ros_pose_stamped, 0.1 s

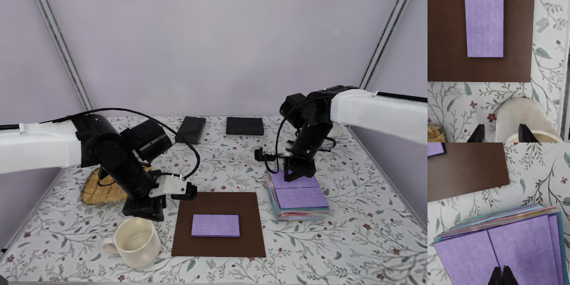R 334 -205 107, 1 16 -99, 98 -18 -2, 0. L 210 124 119, 3 -27 -96, -100 -2 -2, 28. Camera -81 -20 578, 77 4 -64, 4 -100 -1
right_pose: {position: {x: 0.3341, y: -0.2051, z: 0.1071}, orientation: {x: -0.766, y: -0.638, z: -0.055, w: 0.060}}
right_gripper: {position: 0.0000}
left_pose: {position: {x: 0.2097, y: 0.1236, z: 0.1187}, orientation: {x: 0.707, y: -0.694, z: 0.104, w: 0.088}}
left_gripper: {position: 0.0282}

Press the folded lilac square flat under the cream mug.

right_pose: {position: {x: 0.3636, y: -0.2113, z: 0.1267}, orientation: {x: -0.734, y: -0.675, z: -0.066, w: 0.031}}
left_pose: {position: {x: 0.2107, y: 0.1599, z: 0.1233}, orientation: {x: 0.706, y: -0.699, z: 0.108, w: 0.045}}
left_gripper: {position: 0.0292}
